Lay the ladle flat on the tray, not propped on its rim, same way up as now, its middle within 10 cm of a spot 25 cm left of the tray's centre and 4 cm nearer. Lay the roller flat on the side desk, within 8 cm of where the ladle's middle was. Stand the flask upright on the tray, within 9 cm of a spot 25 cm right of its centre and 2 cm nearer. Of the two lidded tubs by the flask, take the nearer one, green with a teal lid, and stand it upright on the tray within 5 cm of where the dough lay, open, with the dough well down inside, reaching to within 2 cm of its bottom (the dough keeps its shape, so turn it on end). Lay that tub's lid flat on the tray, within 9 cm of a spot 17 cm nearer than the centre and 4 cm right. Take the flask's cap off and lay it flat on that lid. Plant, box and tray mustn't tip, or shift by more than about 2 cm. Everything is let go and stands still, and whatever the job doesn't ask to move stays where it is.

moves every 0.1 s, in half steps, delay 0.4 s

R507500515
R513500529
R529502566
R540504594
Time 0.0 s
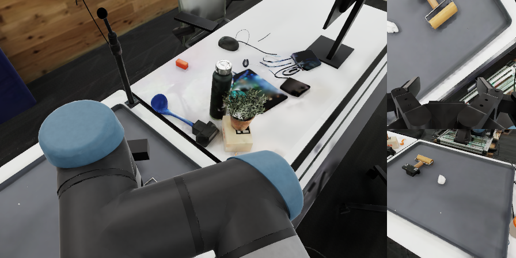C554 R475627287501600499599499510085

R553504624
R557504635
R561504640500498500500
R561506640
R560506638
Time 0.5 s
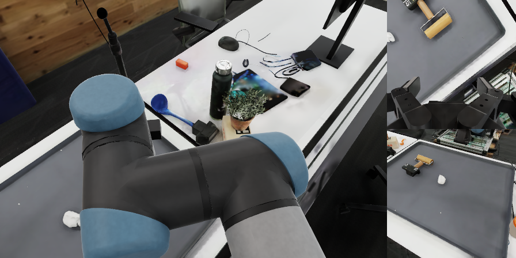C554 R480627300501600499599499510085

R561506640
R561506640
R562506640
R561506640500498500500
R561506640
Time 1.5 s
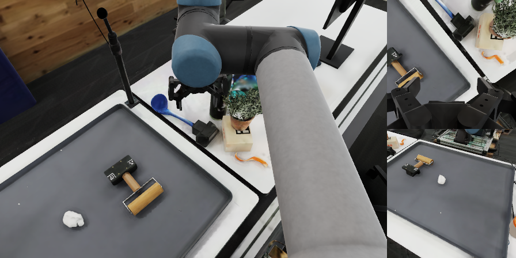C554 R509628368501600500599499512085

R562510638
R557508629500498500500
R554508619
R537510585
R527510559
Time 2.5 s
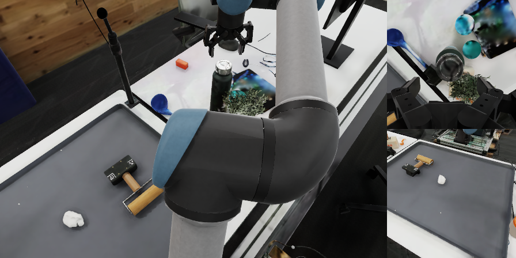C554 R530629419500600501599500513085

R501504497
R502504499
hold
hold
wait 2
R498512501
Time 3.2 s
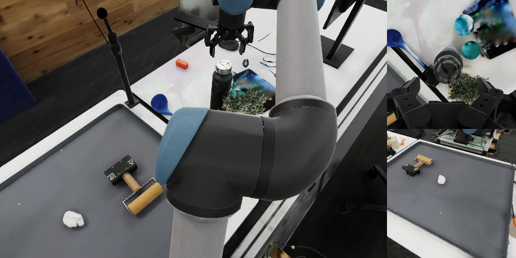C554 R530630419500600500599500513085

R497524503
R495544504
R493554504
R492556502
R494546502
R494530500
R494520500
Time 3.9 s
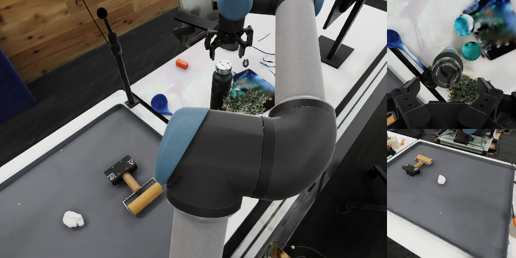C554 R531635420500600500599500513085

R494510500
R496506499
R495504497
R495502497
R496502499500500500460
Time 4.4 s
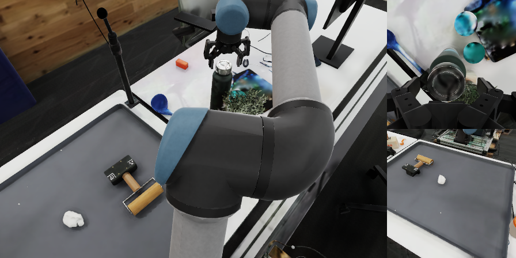C554 R530643420500600500599500513085

R494500500500500500460
R496498499500500500460
R497500499500500500460
R498500501500500500460
R498500501500500500460
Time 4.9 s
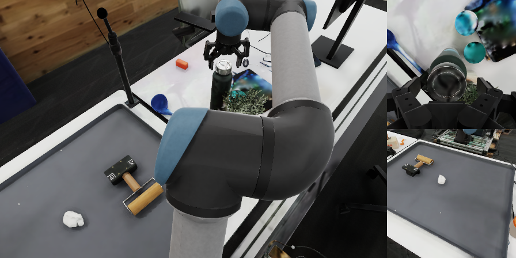C554 R530644420500600500599500513076

R498500501500500500460
hold
hold
hold
hold
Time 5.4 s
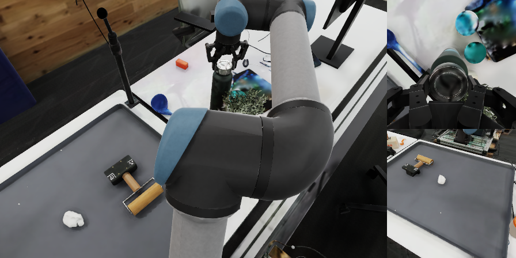C554 R530644420500600500599500513053

R496490501
R492480502
R477452501500498500490
R463434501
R442422482500496500490
R433424466
R423440434
R420454418
R417472400
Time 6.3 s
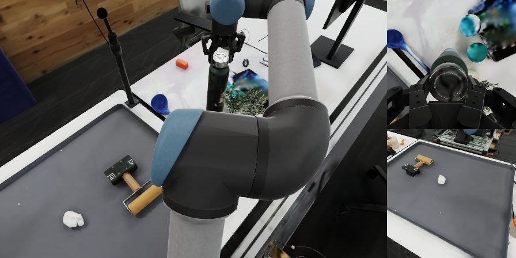C554 R525635420500600500599500514053

R418480398
R418492392
R420496391
R420502391
R420504393
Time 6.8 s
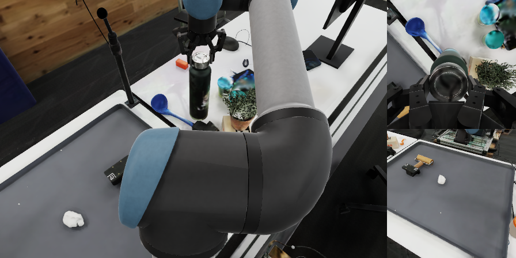C554 R507625403500600499599500515053

R422512392
R423516394502502499490
R432528404
R438536415
R458540440
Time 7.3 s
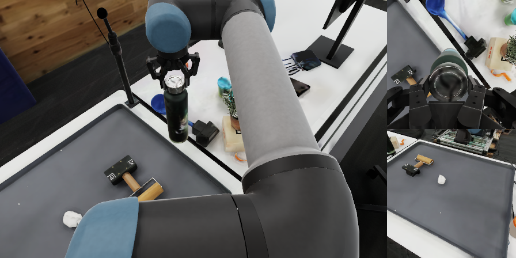C554 R488627378500600499599500515053

R473540460
R491532484
R496526493
R500514500
R500512500
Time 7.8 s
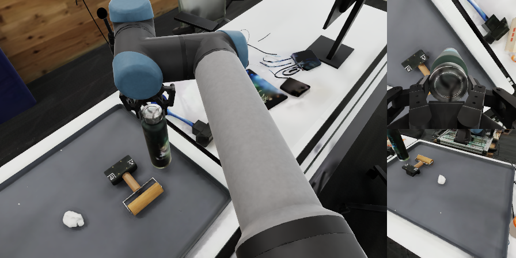C554 R475635360500600499599500514053

R500506500
R500504500
hold
hold
R502502499500502500532
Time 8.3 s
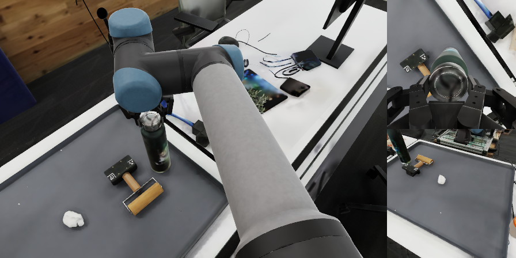C554 R474640358500600500599500514053

R500500500500502500532
R500500500500502500532
R500498500500500500525
R502498499500500500512
hold
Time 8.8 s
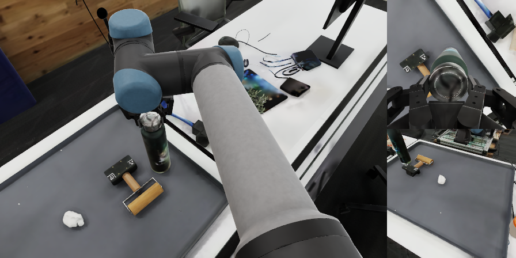C554 R474640358500600500599500513056

hold
R501484504
R504468507
R516448531500492500500
R527438552500484500500
R548462588500472500483
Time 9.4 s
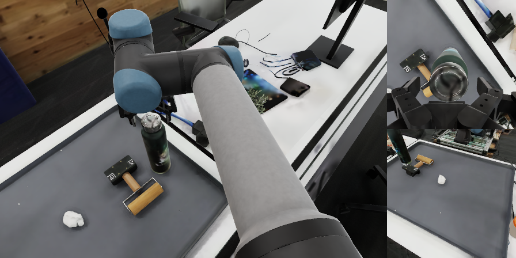C554 R474640358500600500599500513085

R562494604500464500483
R575546606500456500484
R577574598500452500500
R576606583500450500500
R575618573500450500500
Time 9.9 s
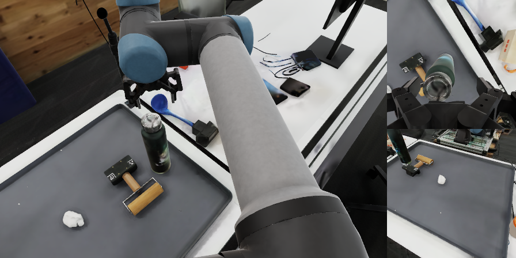C554 R481631372500600500596500528069

R571630560498452501500
R569634552498452501500
R557632543498458501500
R551628535500464500500
R534596523500476500500
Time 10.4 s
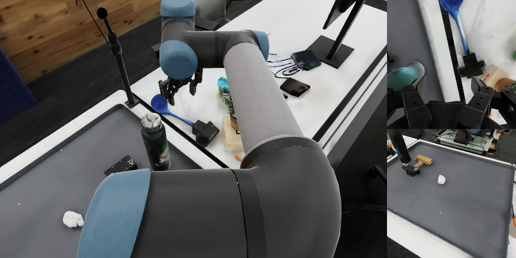C554 R498653391500600500578500563068

R523568514500484500500
R510532505498494501500
R506518500
R501508497
R502506499
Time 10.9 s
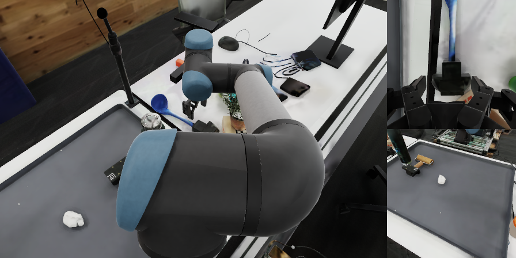C554 R508676398500600501559499580068

R502504499
R502504499
hold
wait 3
R500514500
R500528500
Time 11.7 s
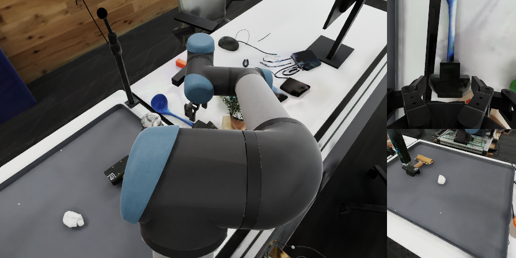C554 R508678398500600500559500581068

R502556499
R503574501
R502582499500502500500
R502576499
R502562499
R502552499
R500532500
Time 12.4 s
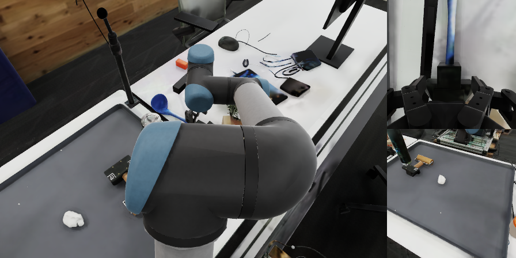C554 R508689398500600500559500581068

R499522498
R500510500
R500506500
R500502500500500500460
R500500500500500500460
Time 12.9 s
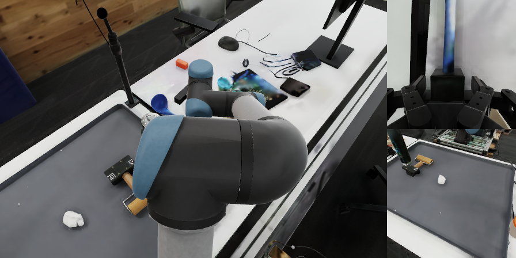C554 R509701398500600500559500580068

R500500500500500500460
R500500500500500500460
R500500500500500500460
R500500500500500500460
R500500500500500500460
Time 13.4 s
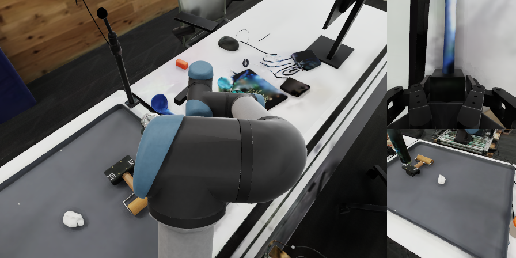C554 R509702398500600500559500580048

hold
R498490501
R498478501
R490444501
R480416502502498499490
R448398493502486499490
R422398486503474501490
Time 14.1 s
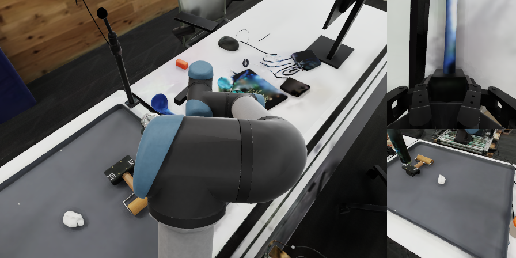C554 R509701398500600499559501580043

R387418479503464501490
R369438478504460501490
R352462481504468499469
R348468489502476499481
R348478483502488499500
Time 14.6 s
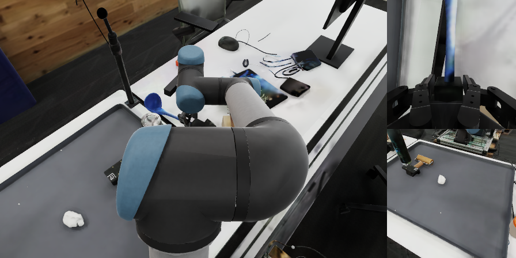C554 R497684395499600499549502587031

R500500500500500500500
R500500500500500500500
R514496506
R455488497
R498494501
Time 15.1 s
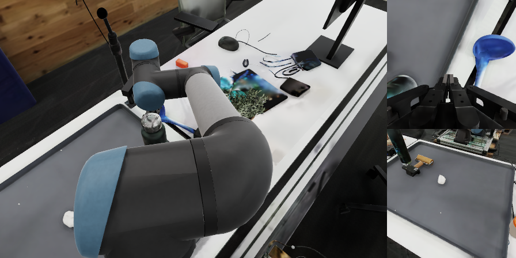C554 R468680391500600499533501594001

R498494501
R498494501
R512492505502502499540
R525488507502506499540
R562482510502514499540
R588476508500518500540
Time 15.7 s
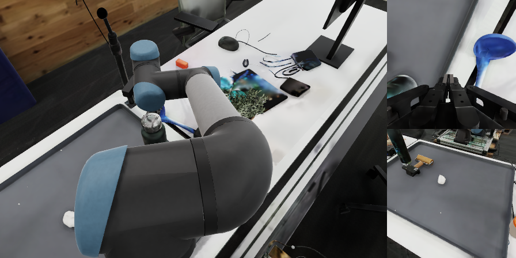C554 R470680392500600499533501594001

R620476500500522500540
R632478492500522500527
R627490483502520499515
R616498481502518499500
R581504483502512499500
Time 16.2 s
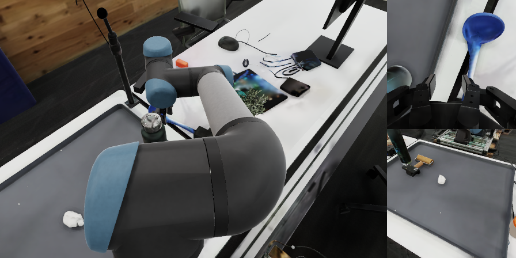C554 R482677393500600499541501591047

R557504488502508499500
R524502495
R511498496
R502494499
R502494499
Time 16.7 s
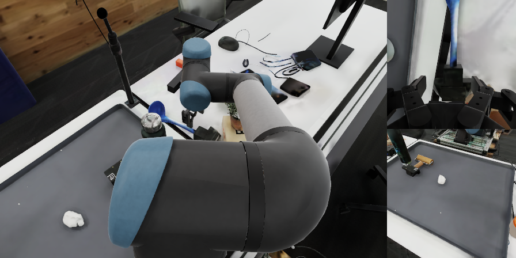C554 R506677390500600500553500585068

R502496499
R502496499
R502496499
hold
hold
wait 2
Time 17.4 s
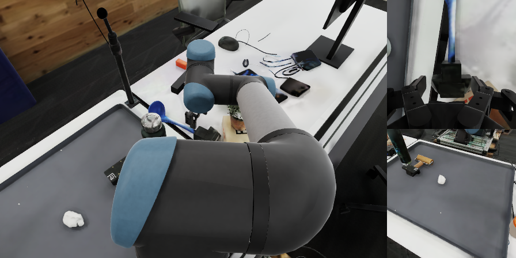C554 R508677390500600500554500584068

R500514500
R503528501500498500500
R505558503
R508580504498496501500
R505592503
R504588501
R502572499
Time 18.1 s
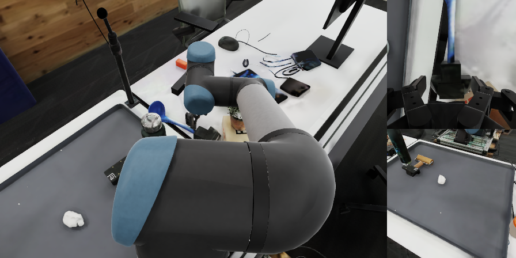C554 R509681390500600501553499585068

R502560499
R499542498
R499532498
R499520498
R499514498
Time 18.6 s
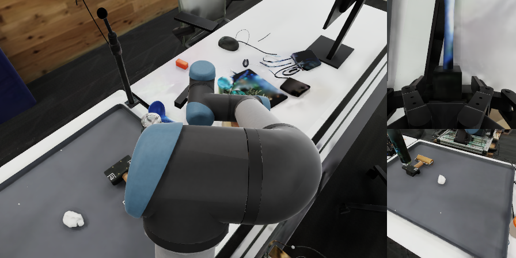C554 R510696391500600501552499585068

R499512498500498500460
R499512498500498500460
R499510498498500501460
R499506498498500501460
R499506498498500501460
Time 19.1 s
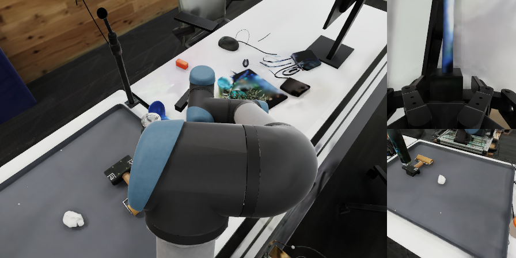C554 R510700391500600501552499585067

R499506498500500500460
R499506498500500500460
R499506498
R499504496
R499504496
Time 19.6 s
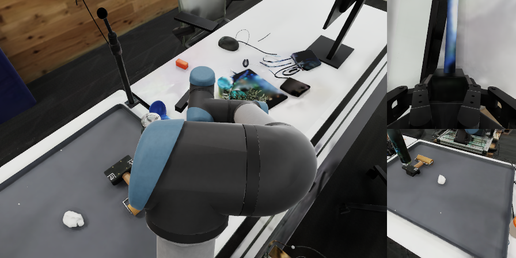C554 R510700391500600500552500585043

R499504496
R499504496
R499504496
R499504496
R499504496
R499504496
R499504496
R495494497
R493482498
R474450504498492501490
R455422512500488500490
R418404519502478499490
R393406519504472501490
R364424515503470501490
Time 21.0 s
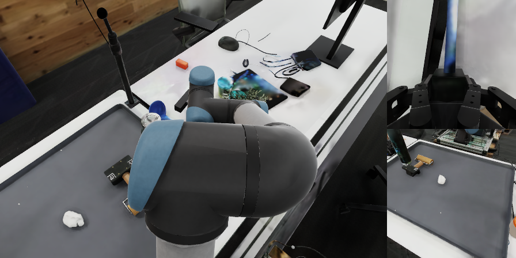C554 R509698390500600499551501586044

R354440510503474501490
R343460501502482499490
R343470493502488499490
R346482470
R354486454503500501490
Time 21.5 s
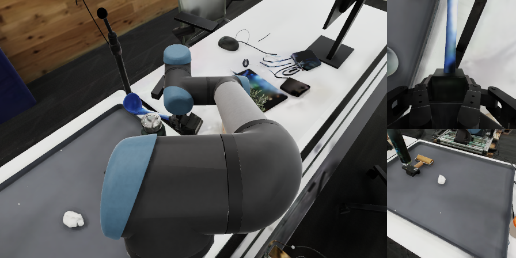C554 R488683393500600499536501593043

R369490423503504501490
R382490403502506499490
R402488380502506499490
R413488370503506501490
R427488361503506501490
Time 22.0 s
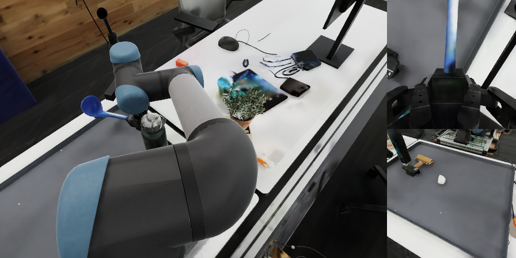C554 R455679386500600499530501595043

R433490358503506501490
R438490356503506501490
R442492355503506501490
R443492352503508501490
R445494352503508501490
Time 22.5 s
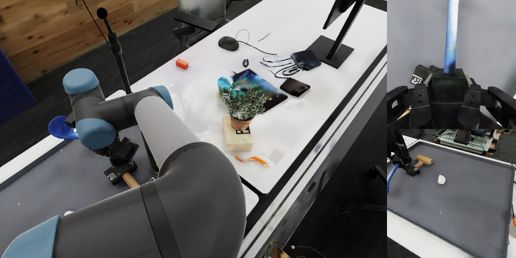C554 R434678358500600499535501593043

R447496351503506501490
R447498351503506501490
R449500350503506501490
R449500348503508501490
R449502350503506501490
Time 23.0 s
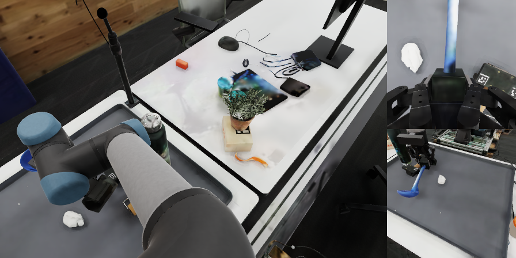C554 R422679324500600499541500591043

R449504350503506501490
R450508352501506502490
R452512352501506502490
R453526357501506502490
R455538363503506501490
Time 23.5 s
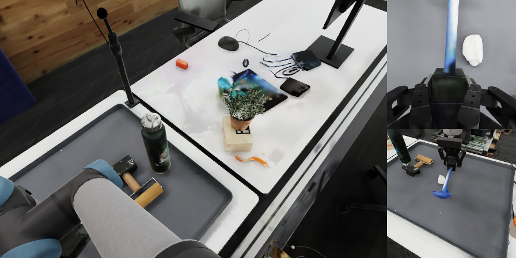C554 R410681286501600500547500588043

R464550392
R472554417500504500490
R484552457
R491546478
R498530494
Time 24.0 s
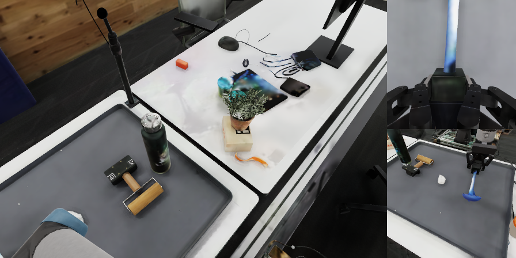C554 R400688255500600500551499586043

R498518494
R499506496
R497502497
hold
hold
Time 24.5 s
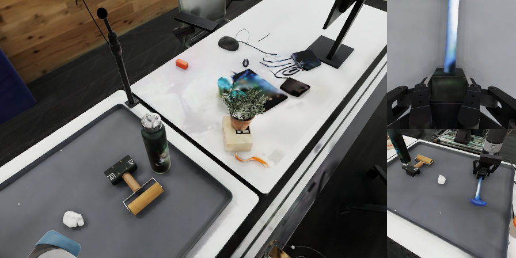C554 R399698250501600500552500585043

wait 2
R497500499501498502521
R497498499501500502521
R500498500500500500521
R500498500500500500516
hold
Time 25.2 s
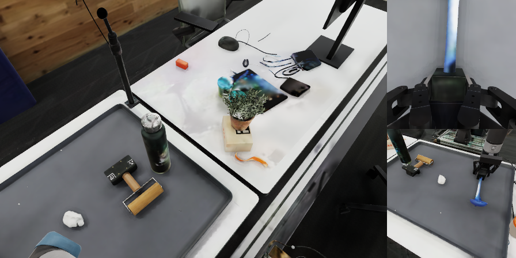C554 R398698249500600500552500585043

hold
hold
hold
R501484502
R501468502
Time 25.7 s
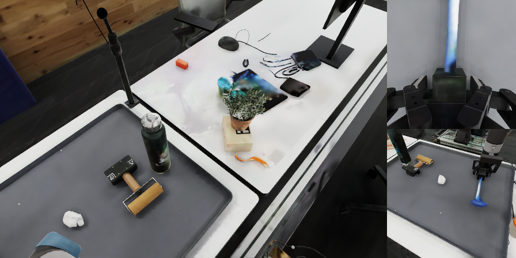C554 R398698249500600500552500586065

R510434518501502497500
R515412535
R533408573503506495488
R546420599503508495488
R561442628503512491488
R563456635503512491500
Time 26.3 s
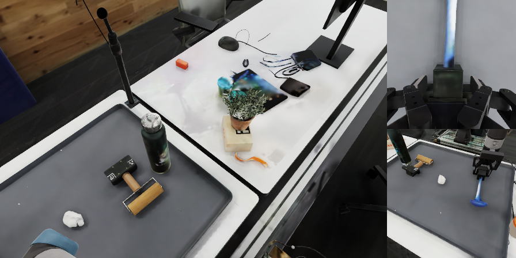C554 R400689252502600500552499585065

R567472640503512491500
R567474640501512491500
R569480642501512491500
R569482642501512491500
R571488641501510491500
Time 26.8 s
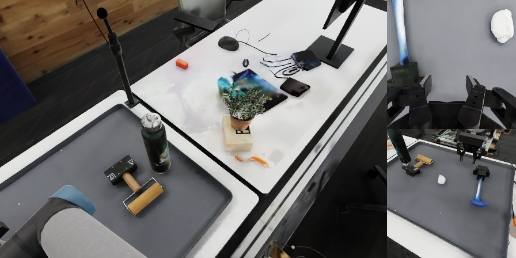C554 R412677275508600502558494581053

R571490641499510490500
R573500641499512490500
R573506641501512489500
R571520627501510489500
R567526613501508489500
